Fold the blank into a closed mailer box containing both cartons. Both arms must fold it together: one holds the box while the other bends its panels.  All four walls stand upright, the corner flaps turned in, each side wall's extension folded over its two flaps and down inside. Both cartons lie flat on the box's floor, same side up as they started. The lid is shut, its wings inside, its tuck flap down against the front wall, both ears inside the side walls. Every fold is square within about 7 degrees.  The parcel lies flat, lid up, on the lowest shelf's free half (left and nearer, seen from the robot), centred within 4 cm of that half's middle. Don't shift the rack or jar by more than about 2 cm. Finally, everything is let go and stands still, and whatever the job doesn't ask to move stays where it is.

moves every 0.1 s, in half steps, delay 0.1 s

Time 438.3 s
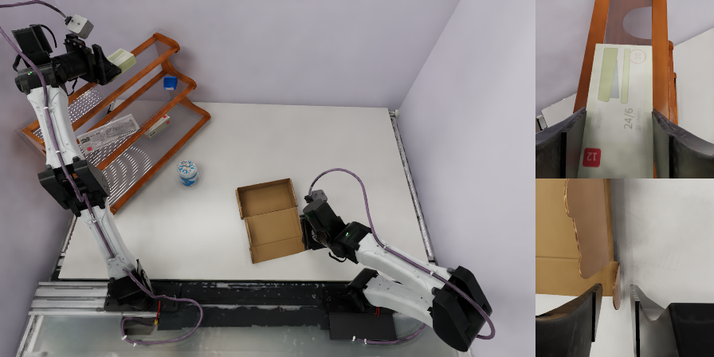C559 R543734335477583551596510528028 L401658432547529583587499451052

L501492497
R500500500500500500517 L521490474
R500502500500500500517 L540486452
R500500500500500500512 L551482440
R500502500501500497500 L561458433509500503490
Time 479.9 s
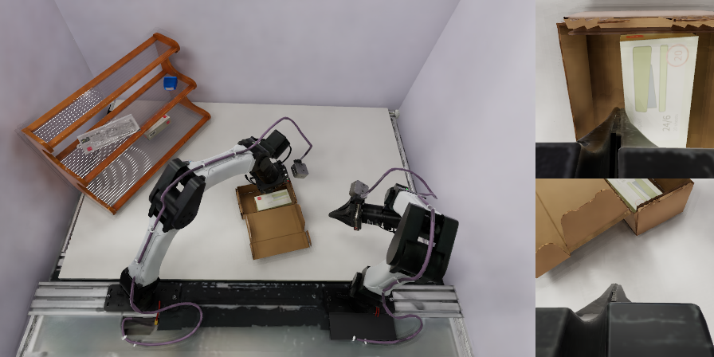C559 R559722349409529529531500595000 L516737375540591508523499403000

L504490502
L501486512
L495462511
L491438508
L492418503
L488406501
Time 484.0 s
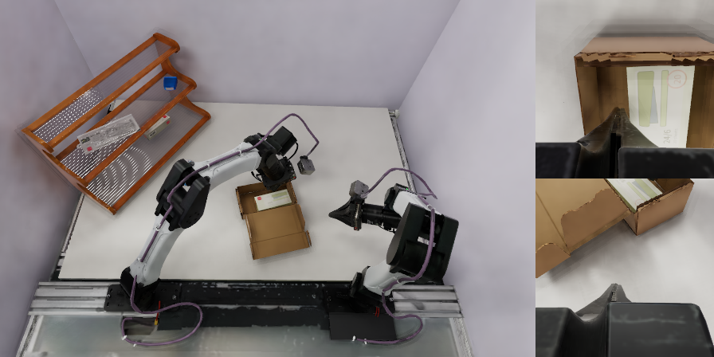C559 R559722349409529529531500595000 L521735377540591509523500403000

L506504491
L504504492
L504506492
L504508492
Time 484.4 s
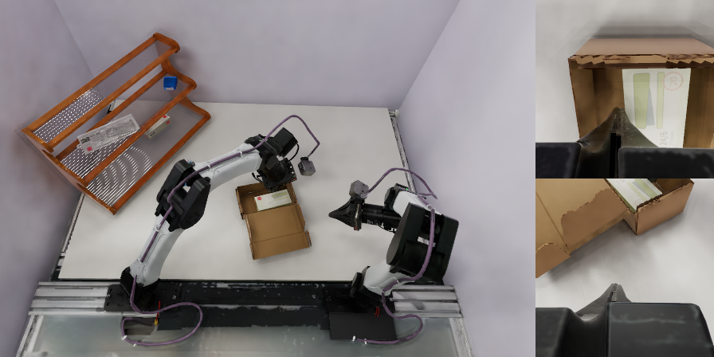C559 R559722349409529529531500595000 L521735376541591510523500403000

L504508492
L503504493
L503502493
L501502494
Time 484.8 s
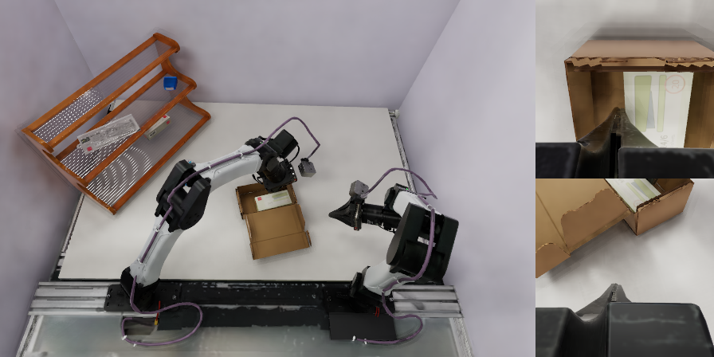C559 R559722349409529529531500595000 L521736376540591511524501403000

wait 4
L501500494
L502500492
L502500492
L502500492
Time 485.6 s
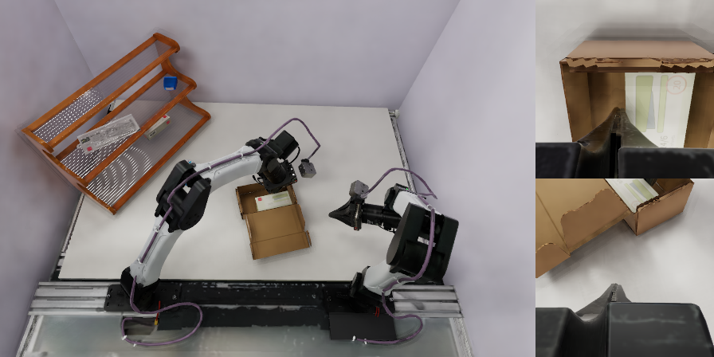C559 R559722349409529529531500595000 L522736375540591511524501403000

L501500494
hold
hold
hold
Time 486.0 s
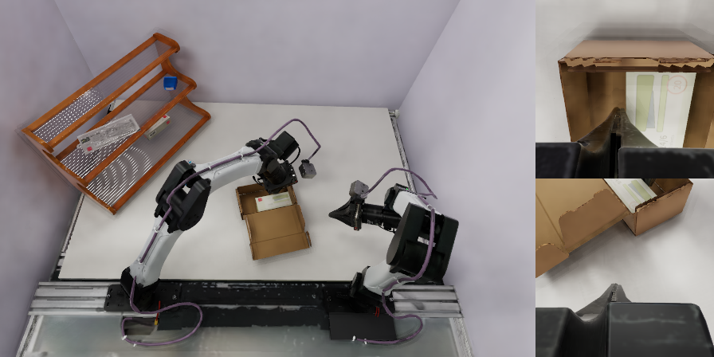C559 R559722349409529529531500595000 L522736375540591511524501403000

L497496507
L496492515
L497458517
L496424515
L493404514
L482406512499500503500
L453426512504490517500
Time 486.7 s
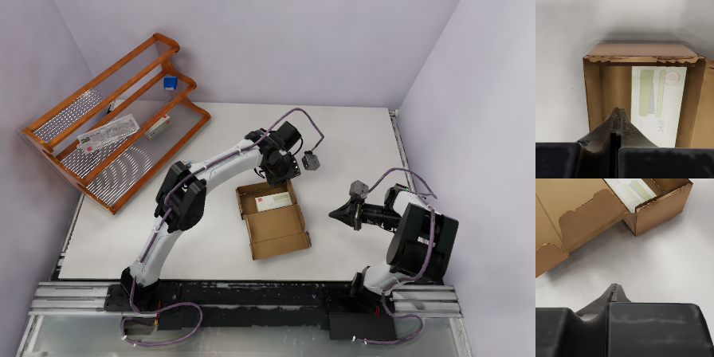C559 R559722349409529529531500595000 L523725377542590512524502403000

L432438521512480528500
L408454532518472538500
L395456541525468541500
L416464536521474532500
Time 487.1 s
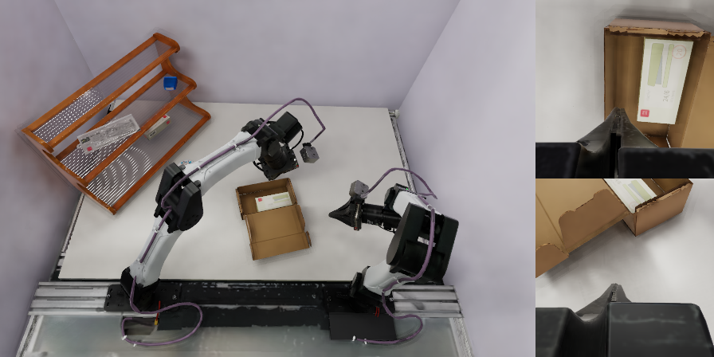C559 R559722349409529529531500595000 L517717378532593518529509405000

L413458543525472531500
L408456549527470533500
L420464546523474528500
L412466551525472527500
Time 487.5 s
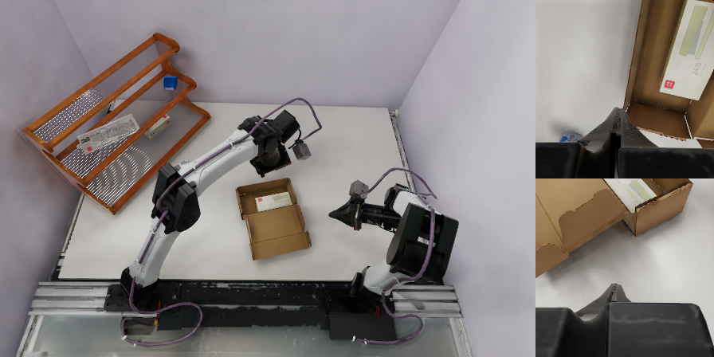C559 R559722349409529529531500595000 L508713381517594529537522410000

L405468556527472530500
L412472551525474527500
L404484554524474529500
L398496556523474531500
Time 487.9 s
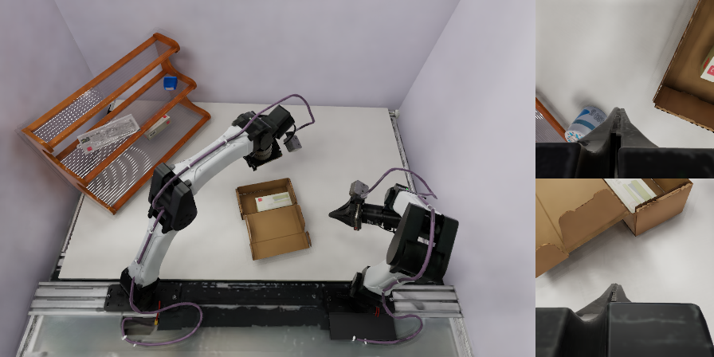C559 R559722349409529529531500595000 L499709386504591540543535417000

L400500559523474531500
L400498566525474531500
L401496571529474529500
L402498570529474529500
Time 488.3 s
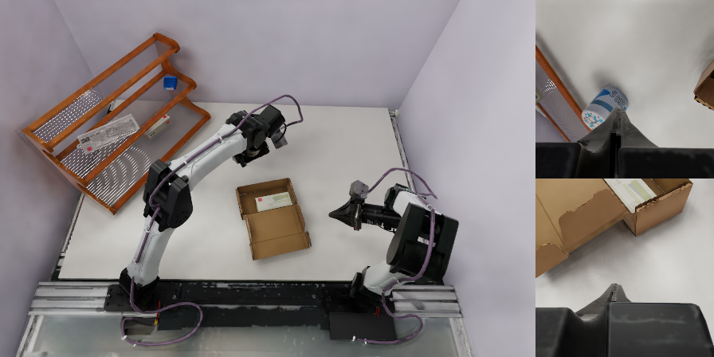C559 R559722349409529529531500595000 L486710392488588546546546424000

L399498569528474532500
L397492573531474532500
L401492571530476531500
L397500569528476534500
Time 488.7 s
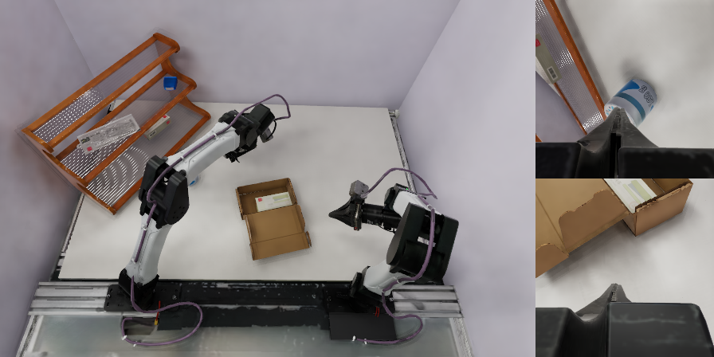C559 R559722349409529529531500595000 L474712399473581552548558435000

L396500567529476536500
L402502565526478536500
L401512561525476538500
L400520559524476539500
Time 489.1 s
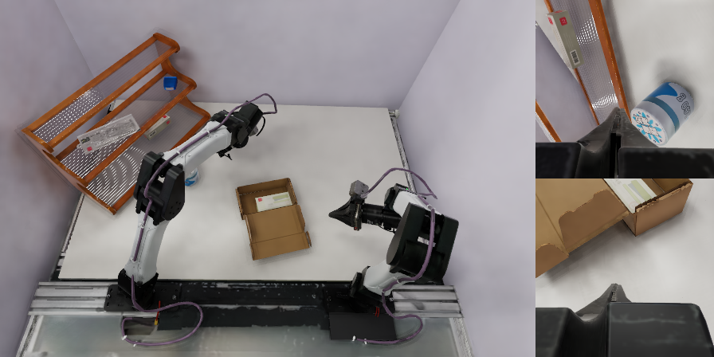C559 R559722349409529529531500595000 L462712407459571557548570447000

L413528550520478537500
L415542542515478538500
L422546538514480536500
L426546533514480536500
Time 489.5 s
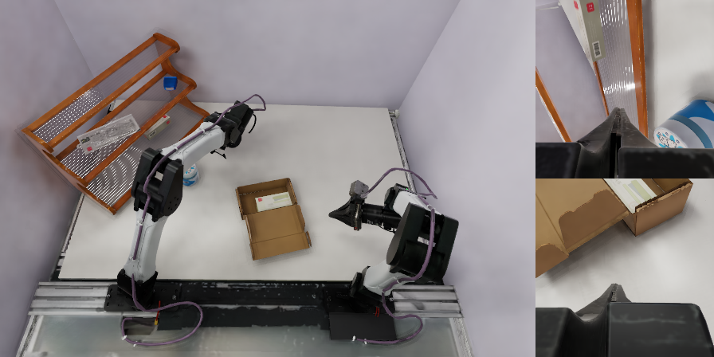C559 R559722349409529529531500595000 L452714412447560559544580459000

L440536525510484529500
L446530524510484527500
L451526520509486525500
L452528518508486526500
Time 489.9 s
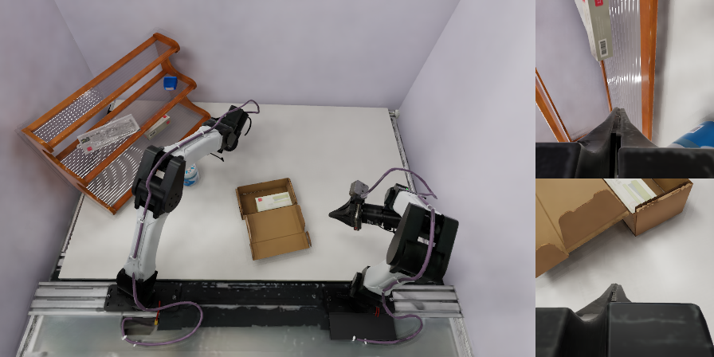C559 R559722349409529529531500595000 L446718415439552560541585466000

L449532514505486526500
L453532512502486525500
L453530509501488523500
L456528510500488522500
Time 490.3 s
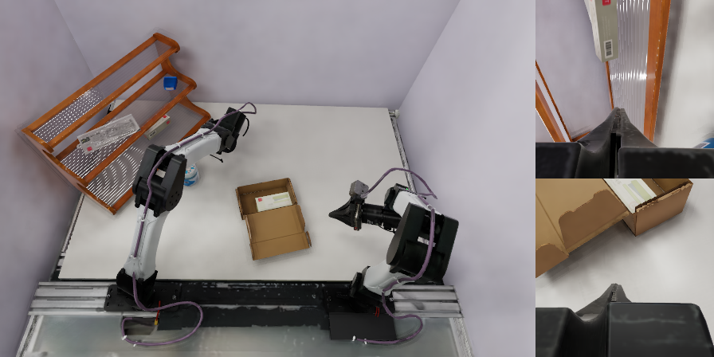C559 R559722349409529529531500595000 L443720417435547560538588472000

L457528507500488522500
L459526508500488522500
L464524504499490520500
L468522502496490519500
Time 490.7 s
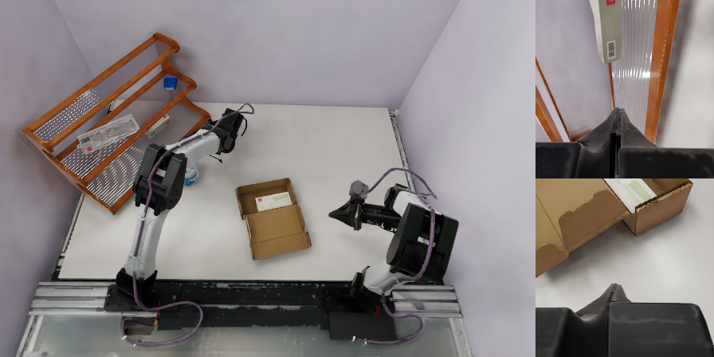C559 R559722349409529529531500595000 L441721418433544560536590475000

L471522500495492518500
L471520500494492516500
L471520500494492516500
L473518499496492515500
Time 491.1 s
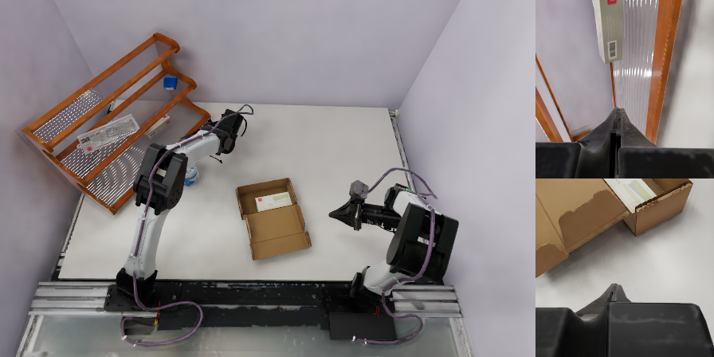C559 R559722349409529529531500595000 L440722418431543559535590475000

L483508499498494511500
L494496502
L501490502
L505490504
